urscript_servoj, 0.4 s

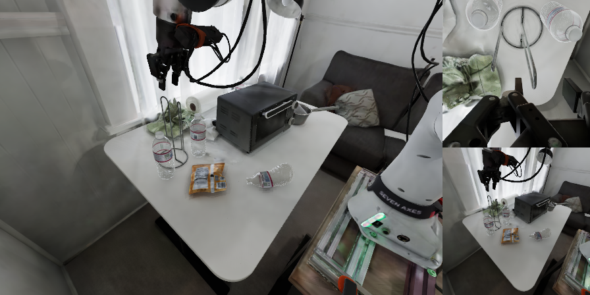R joints 13 16 13 -100 -8 129 16, 628 292 330, 20 7 -98, -25 97 2, 50. Camera 134 559 539, 53 -56 -64, -69 -72 7
servoj([0.2356, 0.2832, 0.2289, -1.7481, -0.1367, 2.2557, 0.2795])
rq_move(111)

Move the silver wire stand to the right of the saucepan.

servoj([0.2483, 0.3211, 0.2199, -1.7229, -0.1782, 2.2944, 0.3090])
rq_move(110)
